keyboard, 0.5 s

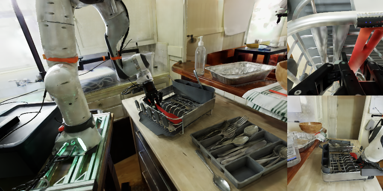R 39 435 713, 30 82 -49, 85 0 52, 21. Camera 507, -5 43 90, 99 11 0

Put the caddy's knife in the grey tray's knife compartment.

> r8 z12
